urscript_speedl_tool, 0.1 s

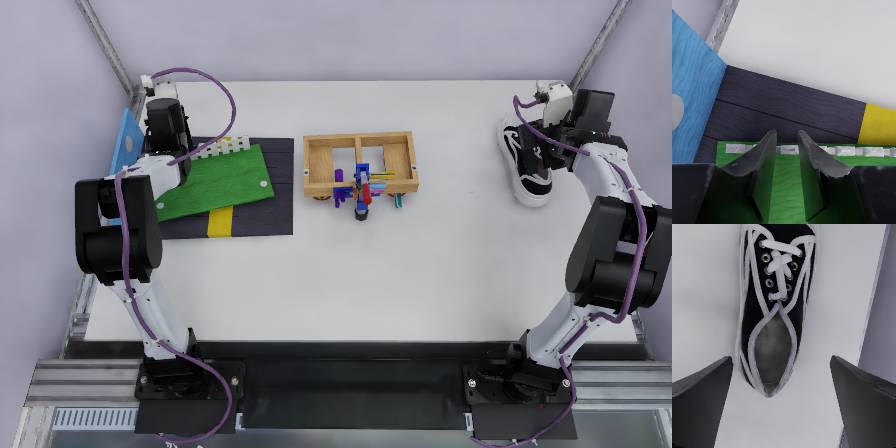R 424 829 616, 3 72 69, 96 -21 17, 82. L -375 854 692, -31 47 82, 95 8 31, 19. Camera 955, -2 88 48, 100 2 0

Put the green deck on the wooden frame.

speedl(in_tool([0.000, 0.000, 0.000, 0.00, 0.00, 0.00]), a=5) # right
rq_move(11) # right
speedl(in_tool([-0.004, -0.003, -0.001, 0.00, 0.00, 0.00]), a=5) # left
rq_move(198) # left
